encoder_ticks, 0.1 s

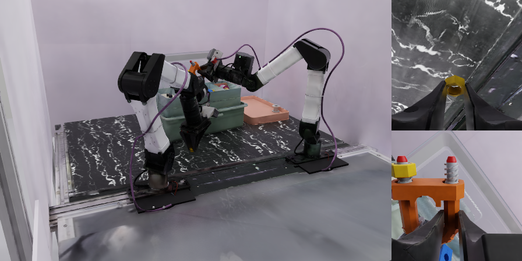R joints 40 89 49 52 -4 -49, 386 -6 297, 71 68 20, 33 -57 75, 17. L joints -51 70 46 -49 5 9, 127 134 73, 10 -27 -96, -88 -47 4, 21. Camera -919 553 583, 86 -35 -37, -38 -93 0
2498,3059,2607,2636,2004,1492,17,1467,2848,2567,1485,2108,2155,21

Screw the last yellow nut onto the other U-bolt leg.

2498,3059,2607,2636,2004,1492,0,1510,2776,2603,1456,2077,1803,0
